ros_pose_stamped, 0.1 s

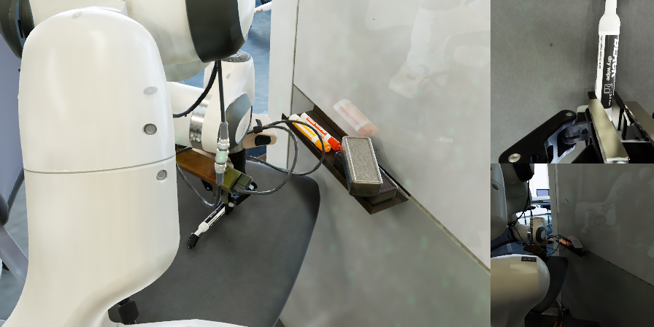R 541 142 -11, -3 4 -100, 22 98 3, 18. Camera -151 -167 765, 70 27 -66, 36 -93 0
pose: {position: {x: 0.5410, y: 0.1424, z: -0.0107}, orientation: {x: -0.110, y: -0.994, z: -0.017, w: 0.018}}
gripper: {position: 0.0176}

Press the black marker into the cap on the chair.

pose: {position: {x: 0.5410, y: 0.1608, z: -0.0077}, orientation: {x: 0.021, y: -0.999, z: -0.001, w: 0.032}}
gripper: {position: 0.0000}
